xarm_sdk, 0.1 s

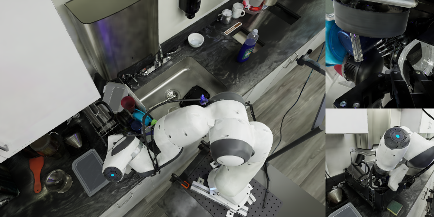R 508 210 189, 51 -43 -74, 11 89 -45, 9. Camera 98 344 1251, 31 -33 -89, -74 -67 -1
arm.set_servo_cartesian([508.4, 210.2, 189.1, -148.8, 30.1, -169.8])
arm.set_gripper_position(93)

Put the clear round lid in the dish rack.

arm.set_servo_cartesian([521.8, 219.8, 163.3, -149.3, 31.0, -171.1])
arm.set_gripper_position(5)
